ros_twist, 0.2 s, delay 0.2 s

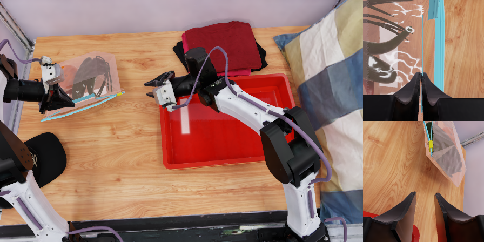R 439 94 141, -1 96 -27, 69 20 69, 25. L 413 329 127, 16 -81 -57, -96 -25 9, 2. Camera 11 17 866, 40 -2 -92, -5 -100 0

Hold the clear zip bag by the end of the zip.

right_twist: {linear: {x: 0.007, y: 0.025, z: -0.001}, angular: {x: 0.00, y: -0.02, z: -0.04}}
right_gripper: {position: 0.024}
left_twist: {linear: {x: 0.000, y: 0.000, z: 0.000}, angular: {x: 0.00, y: 0.00, z: 0.00}}
left_gripper: {position: 0.000}
